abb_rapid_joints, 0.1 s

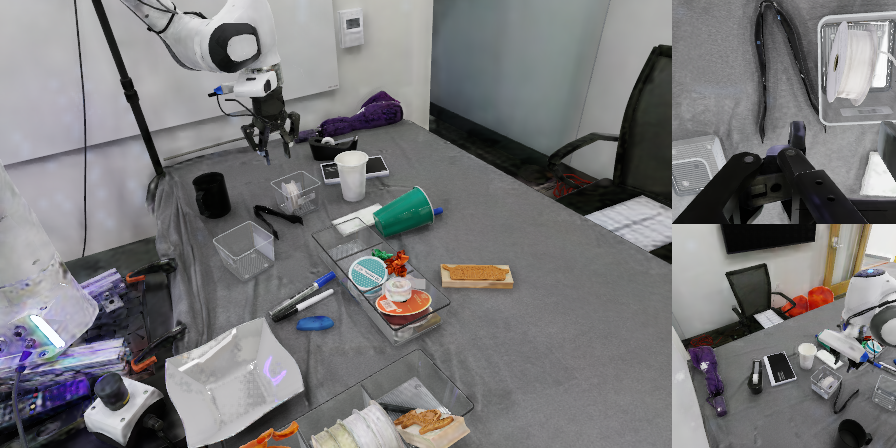R joints 12 13 9 -128 -5 140 107, 509 200 176, 0 0 -100, 99 11 0, 46. Camera 282 -726 612, 30 77 -57, 91 -41 -9
MoveAbsJ [12.4,12.6,9.2,-127.6,-5.0,140.1,107.4], vmax, fine, tool0;
g_MoveTo 46.3;

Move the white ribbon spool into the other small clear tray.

MoveAbsJ [14.4,23.8,8.6,-118.5,-6.7,141.1,114.3], vmax, fine, tool0;
g_MoveTo 46.1;
